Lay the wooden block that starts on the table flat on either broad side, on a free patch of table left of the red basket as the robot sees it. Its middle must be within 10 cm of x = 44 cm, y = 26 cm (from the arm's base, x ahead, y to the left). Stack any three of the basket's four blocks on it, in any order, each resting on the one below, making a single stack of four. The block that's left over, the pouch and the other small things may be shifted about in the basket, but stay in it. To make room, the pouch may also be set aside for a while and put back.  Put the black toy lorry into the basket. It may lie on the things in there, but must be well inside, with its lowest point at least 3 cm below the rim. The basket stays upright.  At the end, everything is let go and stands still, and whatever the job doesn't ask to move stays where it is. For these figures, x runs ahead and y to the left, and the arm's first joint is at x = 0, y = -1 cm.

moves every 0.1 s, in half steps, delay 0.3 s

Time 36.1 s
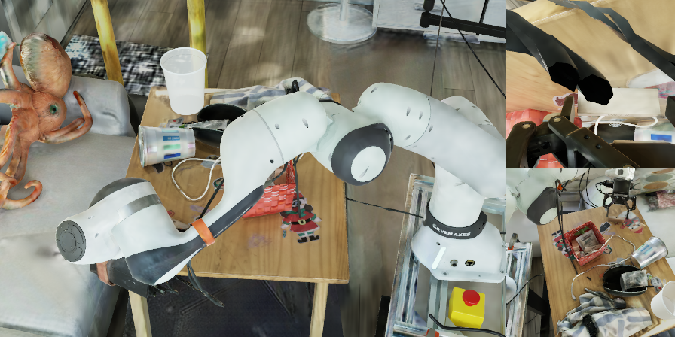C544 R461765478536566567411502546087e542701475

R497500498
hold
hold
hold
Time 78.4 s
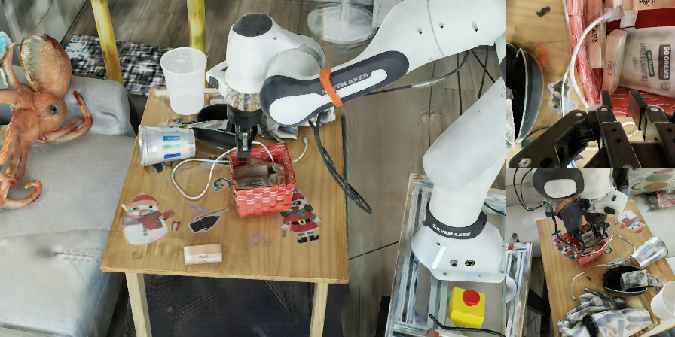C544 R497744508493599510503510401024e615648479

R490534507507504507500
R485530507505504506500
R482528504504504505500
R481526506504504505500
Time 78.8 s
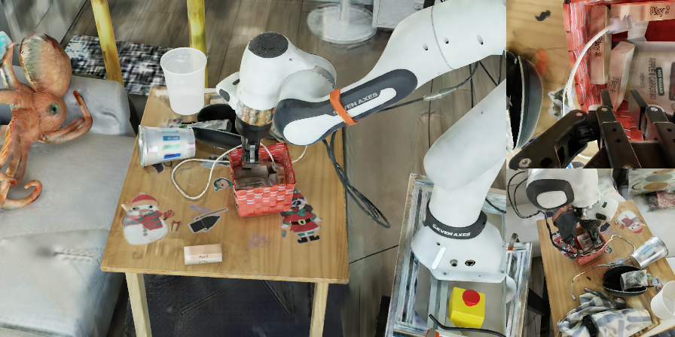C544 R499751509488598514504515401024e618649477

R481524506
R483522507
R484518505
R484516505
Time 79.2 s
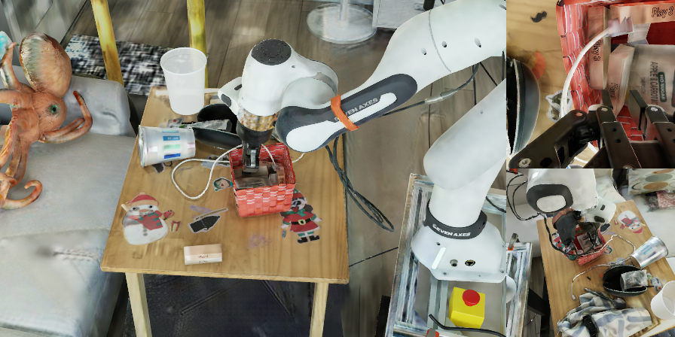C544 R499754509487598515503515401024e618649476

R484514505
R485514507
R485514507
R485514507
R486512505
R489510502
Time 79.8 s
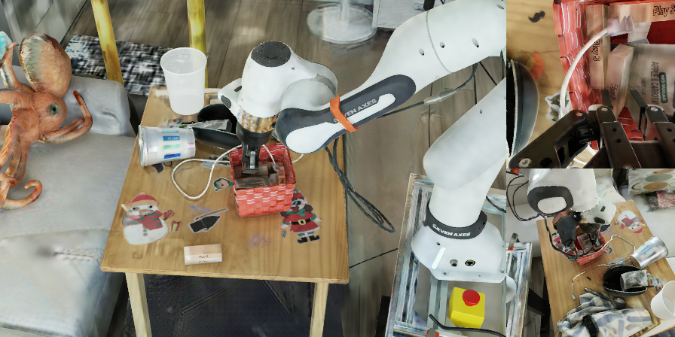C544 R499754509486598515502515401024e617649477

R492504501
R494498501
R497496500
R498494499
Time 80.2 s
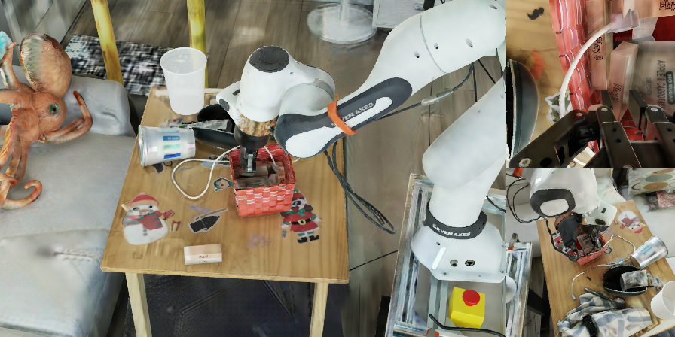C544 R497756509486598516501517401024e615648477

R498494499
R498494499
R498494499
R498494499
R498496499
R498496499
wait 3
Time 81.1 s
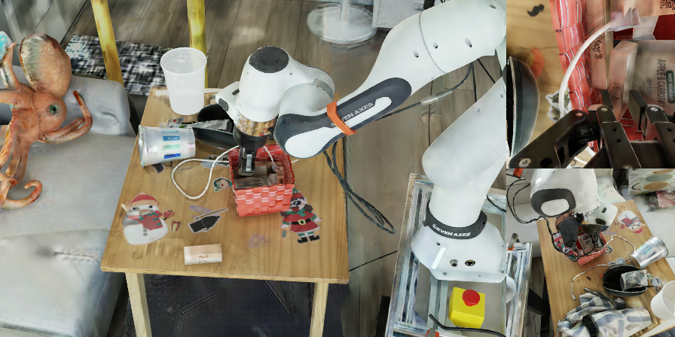C544 R496756509485597517501517401024e615648478

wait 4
R503502500497498498500
R504502498494498498500
R504502495488498499500
R500500493481496499500
R500500490480496500500
R499500487481494499500
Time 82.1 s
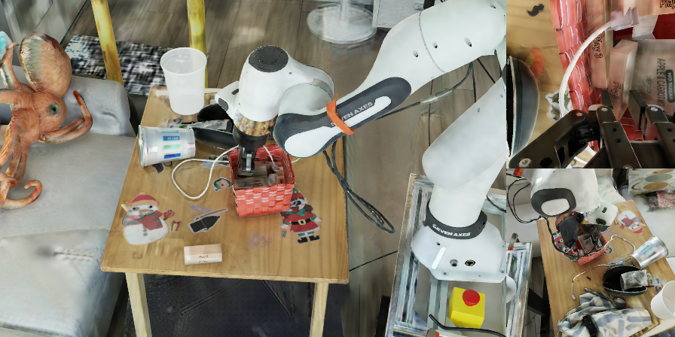C544 R497756509486598516501517401024e615648478

R501500486486494499500
R499500484490496500500
R501500486492496501500
R501500486492496501500
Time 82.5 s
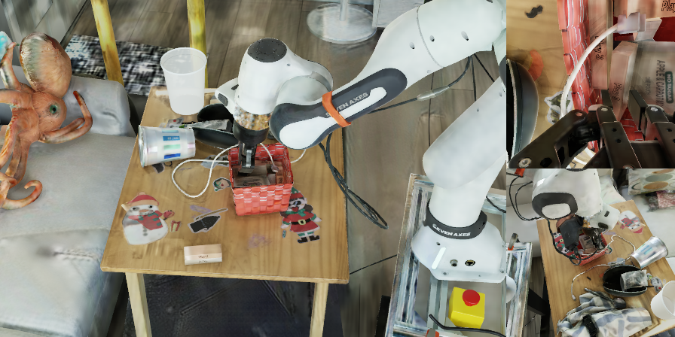C544 R497756510486599510501510401024e614648480

R499500487494496501500
R501502491
R502502494
hold
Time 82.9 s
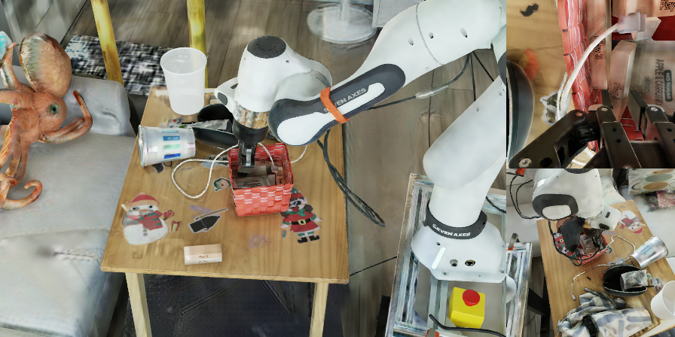C544 R496756509486599507503507400024e614648481

hold
hold
hold
hold
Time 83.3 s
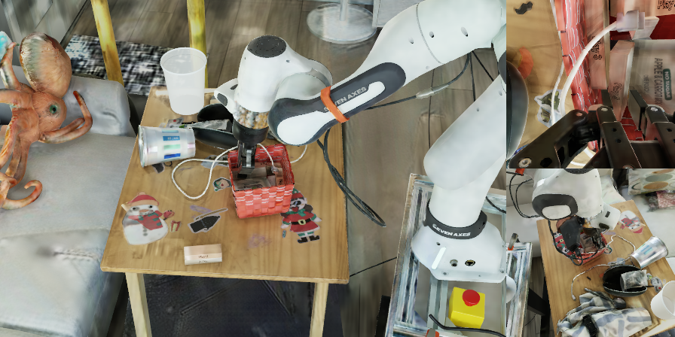C544 R496756508486599506504506400024e614648481

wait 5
R502500501500502500476
R502500501500502500476
R502500501500502500480
R502500501500500500481
R502500501500500500481
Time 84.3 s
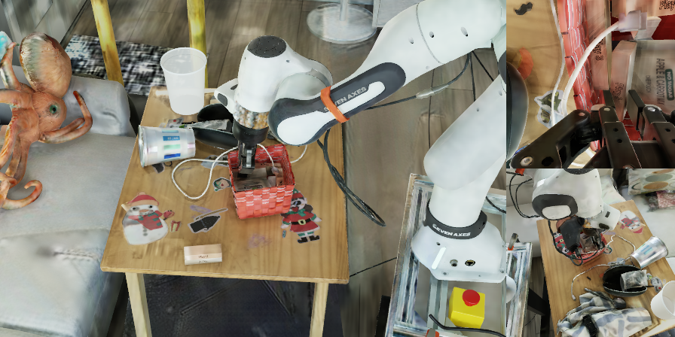C544 R497756508486599506503506400019e614648481

R502500501500500500481
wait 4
R502496501
R503492500
R506478499
R511466498
R512438497511500505490
R511414495519500508490
R500398483529500514490
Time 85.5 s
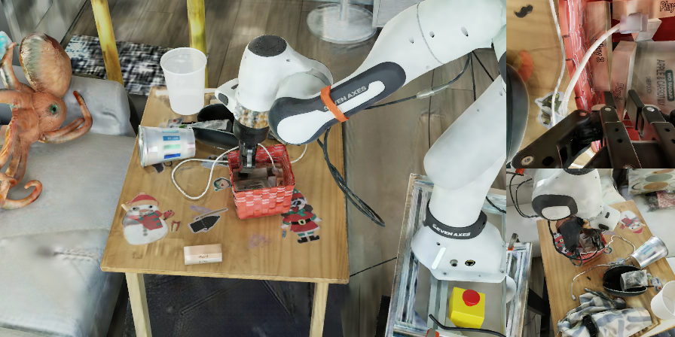C544 R497756508487599505503506400019e615648480

R493390473539500518490
R475404445542500518490
R463424421541500515490
R446452394533498512490
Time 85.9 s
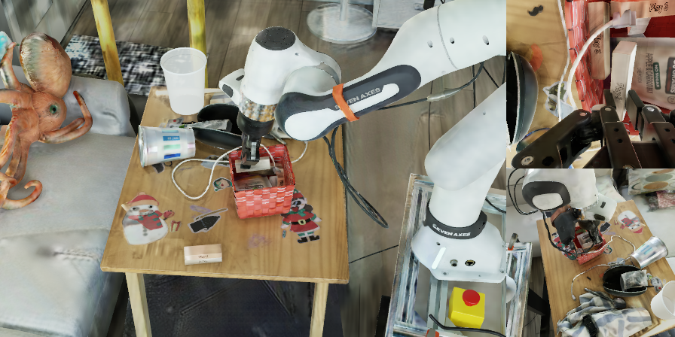C544 R498747507483598511504512401018e621650475

R430472378526496509490
R418494374521496508490
R411506374517496507490
R407522373513496507490e401490507
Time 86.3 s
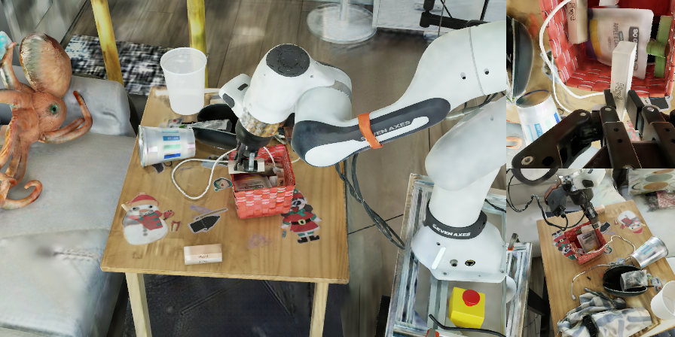C544 R493737490474592528505530405018e627654465

R403530368510496507490e390492509
R408538382505496506490
R412538392500496507490
R427532423499496509490
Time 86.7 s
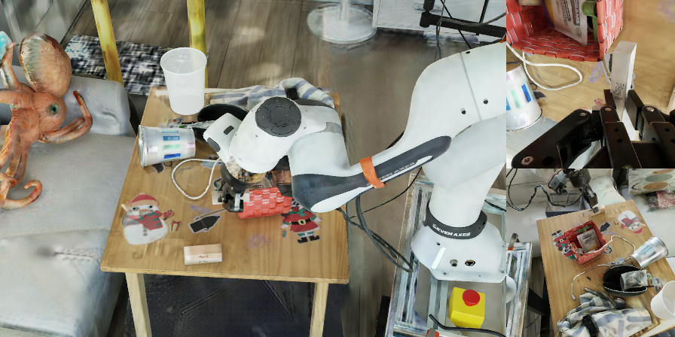C544 R485742471471588537507541409018e619656460

R440526447499498509490
R453514466499498509490
R460504476499498509490
R464492481497498510490
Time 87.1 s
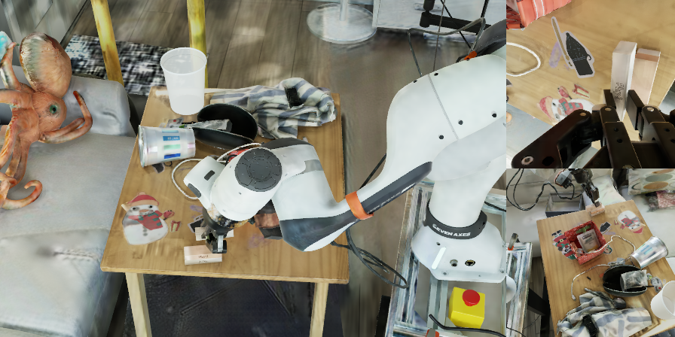C544 R479751460471588538509542410018e609657458

R466484483497498510490
R467482484497498510490
R469482485497498510490
R469482485497498510490
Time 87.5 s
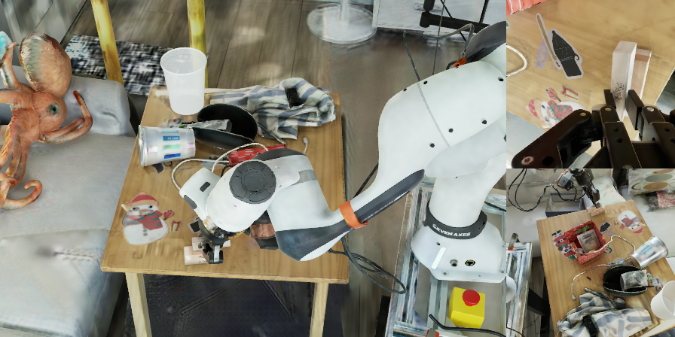C544 R478755458472588538510542410018e606658457

R469482485497498510490
R475484487500500507490
R483488490
R490492493
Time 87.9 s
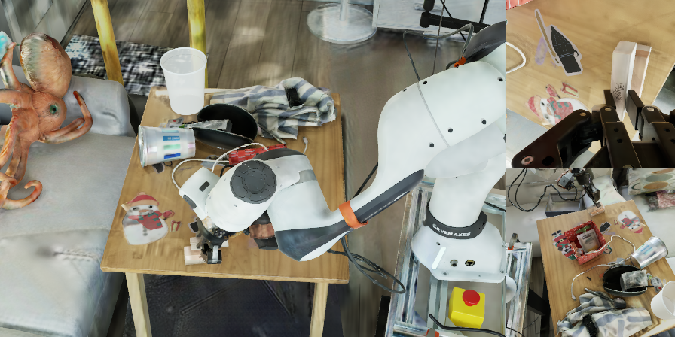C544 R476754457469588537509542410018e606658457

R498496496
hold
R504502501
R504502501
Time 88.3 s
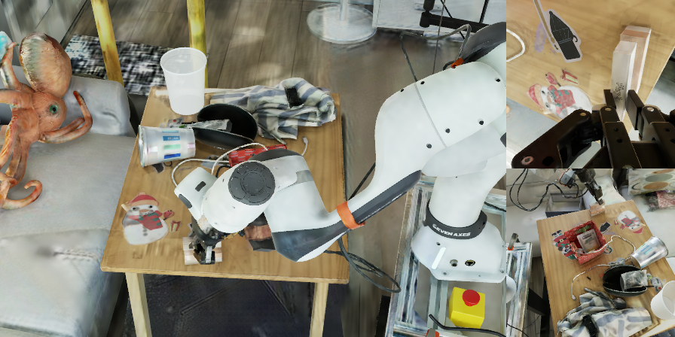C544 R473752456467587538508542410018e605658457

R504502501
R506502502
R506502502
R505502504
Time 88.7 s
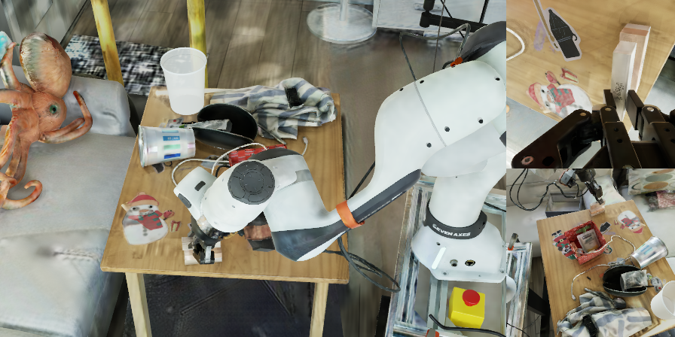C544 R473752456467587537508542409018e605658457

R505502504
R503502502
R503502502
hold
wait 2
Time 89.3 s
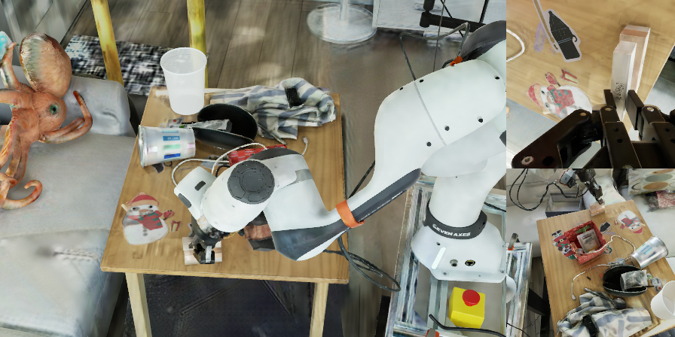C544 R473752456468587537508542409018e605658457

R500504500498500499490
R500508500496502499490
R500514500496504499490
R498518499494506498490
R498518499494506498490
R498516496494504498490
R497510493
R499506492
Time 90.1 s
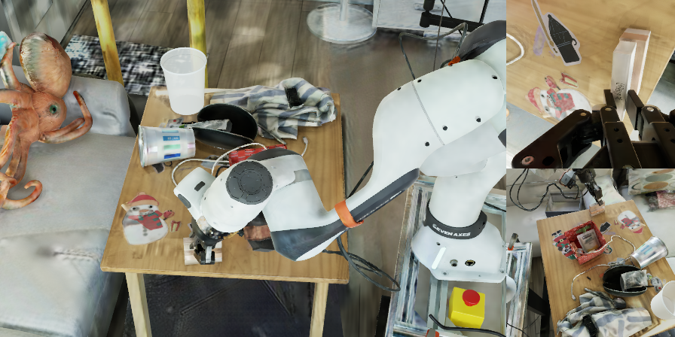C544 R474754457469587537507541409018e604658458

R497504490
R497502490
R497502493
R496500495
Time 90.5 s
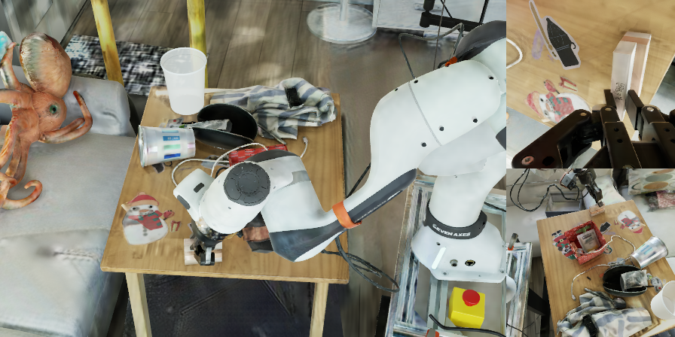C544 R474755457470588537507541409018e603658458

R495500496
R497500498
hold
hold
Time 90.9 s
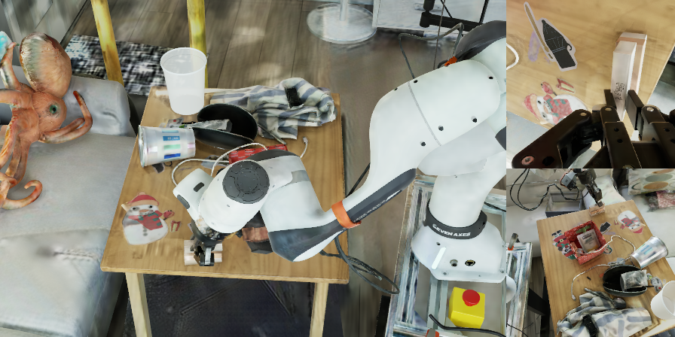C544 R474755456470589536505539408018e603658458

hold
hold
R497500500502498501516
R497500500502498501516
R497500500502498501516
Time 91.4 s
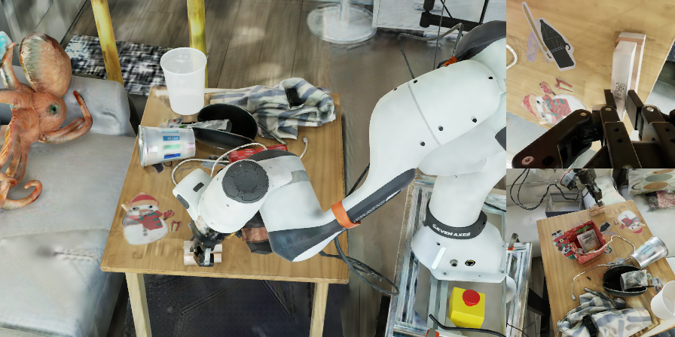C544 R474755456471589535505538408018e603658458

R498500503502500501508
R498500503
R499500504
hold
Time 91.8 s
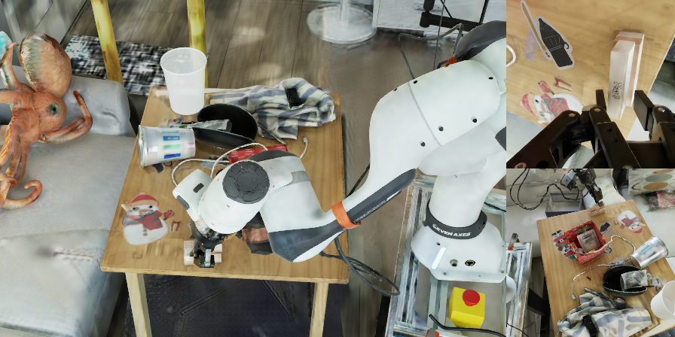C544 R474755456470589535506538408034e603658458

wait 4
R500490500
R501482498
R508460506
R515440511
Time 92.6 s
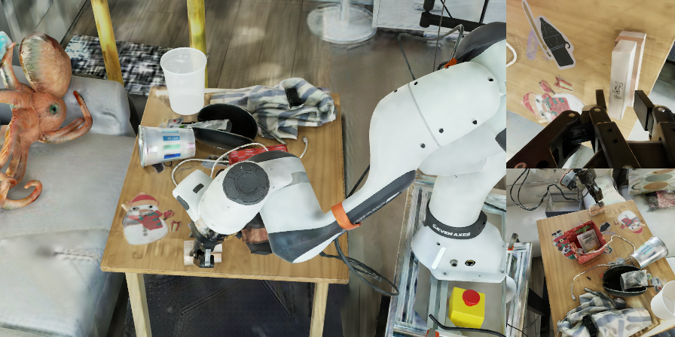C544 R474755456470588536506539408034e603658457

R533426536501500496500
R553424560500500490500
R574438595499500484500
R590460622497500480500
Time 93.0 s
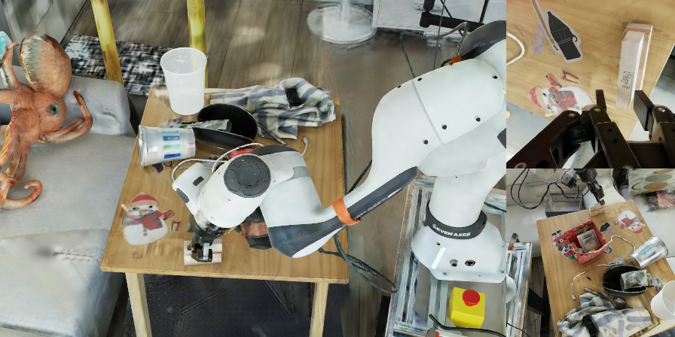C544 R473750457468588536505539408034e605657458

R600490639498498479466
R605510645498498479466
R611528644497500480470
R613532644500500483480
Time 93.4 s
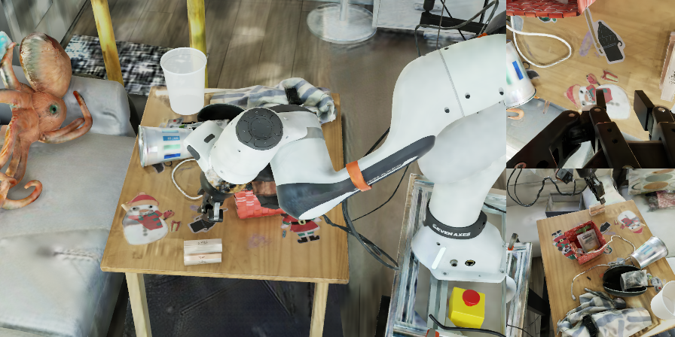C544 R479737471470588537504540408032e614654463

R608530630501500486490
R601530617503500490500
R581528586500498493500
R566528562500498493500e543506506
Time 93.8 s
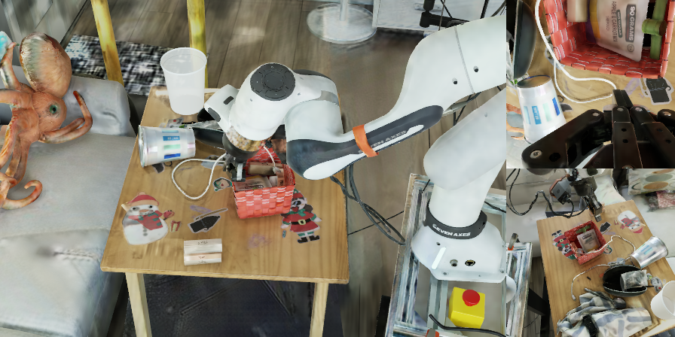C544 R491737494477591535507537408000e623652468

R547526531499498494500
R533526512
R524526500
R521526498499498494500
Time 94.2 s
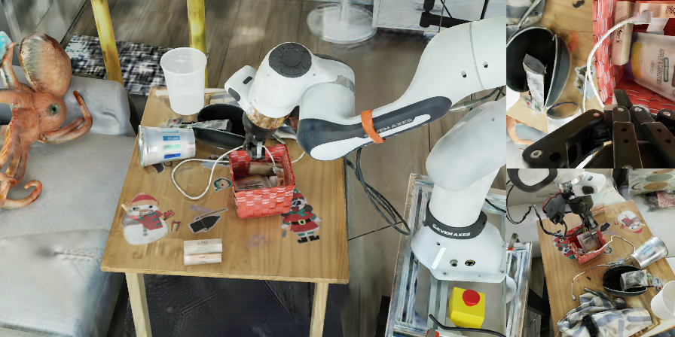C544 R500738508479591536507538408000e629653467

R520524500499498494500
R520524500499498494500
R517522500
R510516500
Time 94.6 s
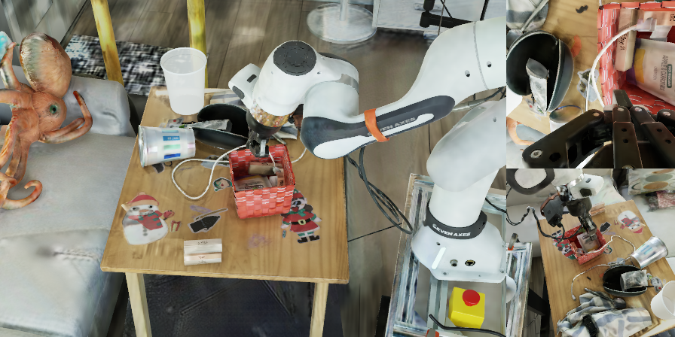C544 R502738509479591536507538408000e631653468

R504508501
hold
R496498502
R496498502
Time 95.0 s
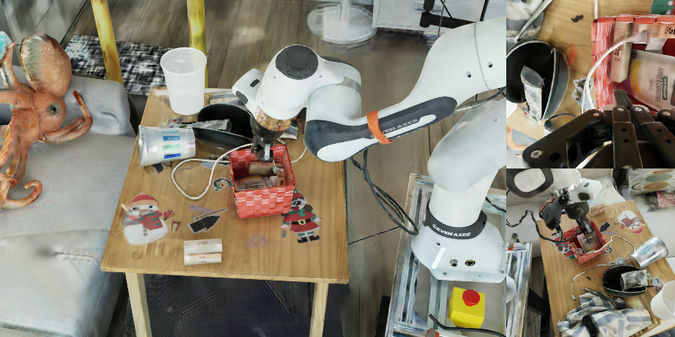C544 R504741509481592535509537408000e632653468

R496498502
R496498502
hold
hold
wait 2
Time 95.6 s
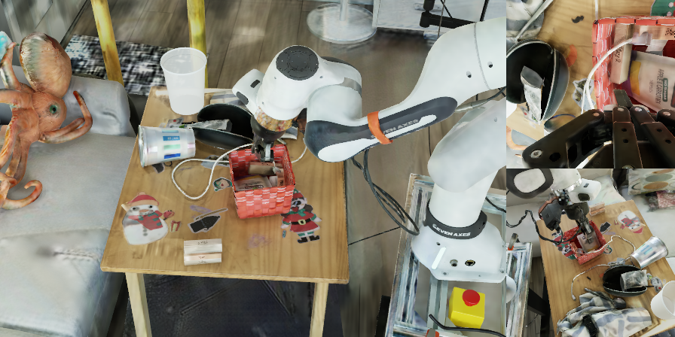C544 R504741509481592535509538408000e632653468

hold
hold
hold
hold
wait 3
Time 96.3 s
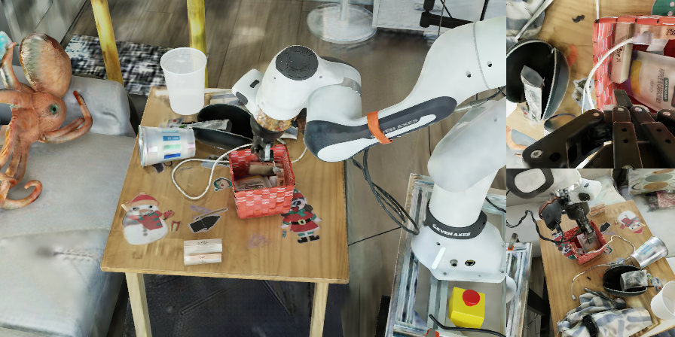C544 R504741509481592535510538408000e632653469

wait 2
R501506506
R502514511
R501530523
R501546533
R501552533502502501500
R503554530
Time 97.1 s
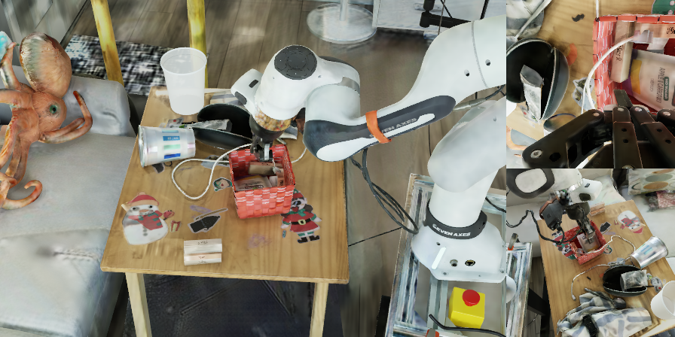C544 R504741509481592535510537408000e631653469

R504546518
R504540508
R504534501
R506534499
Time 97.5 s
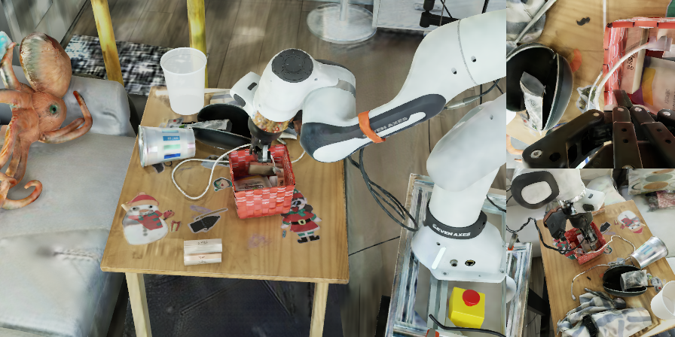C544 R503748514482592535509537407000e627651471

R506532499
R507532500
R507528500
R507524500
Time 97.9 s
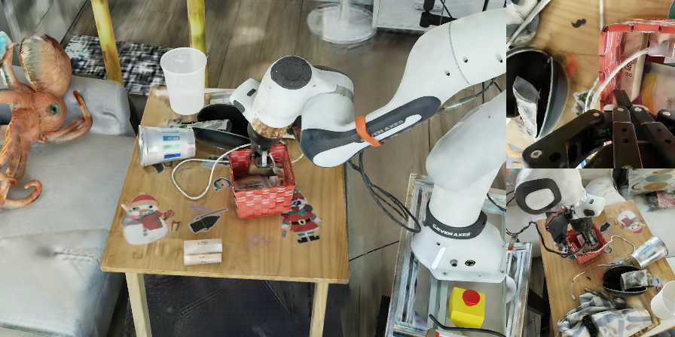C544 R503751514482592535509537407000e625651472

R506518502
R506514502
R506512502
R508512503
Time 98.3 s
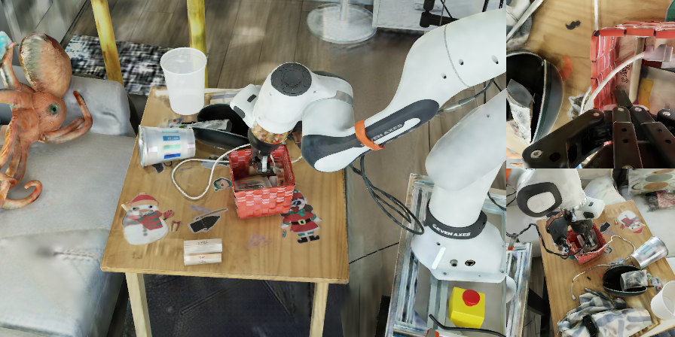C544 R503754514481592535509537407000e624651472

R508512503
R508510503
R508508503
R508508503
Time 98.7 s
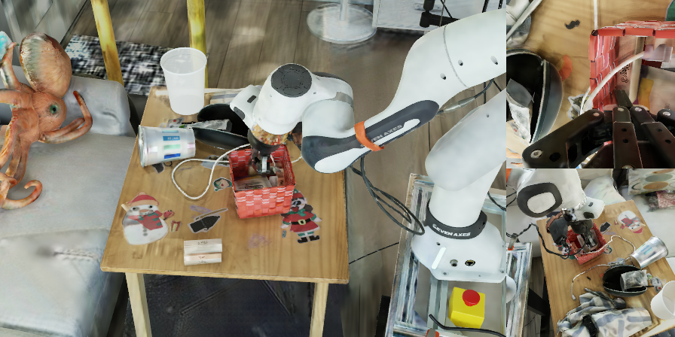C544 R503754514481592535509537408000e624651472

R508508503
R508508503
R508506503
R508506503501502498515
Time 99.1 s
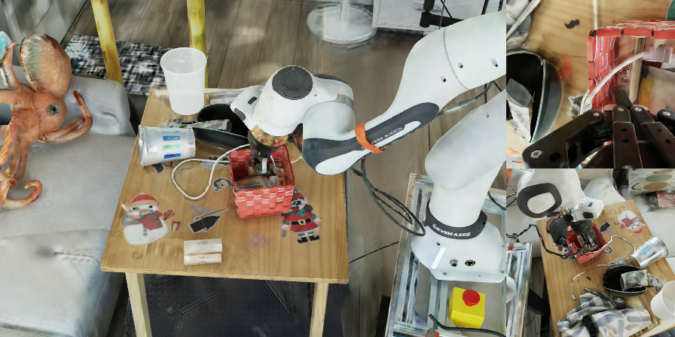C544 R503754514481591536509538408000e624651471

R508506503501502498515
R508508503500502497512
R508508503
R509508504
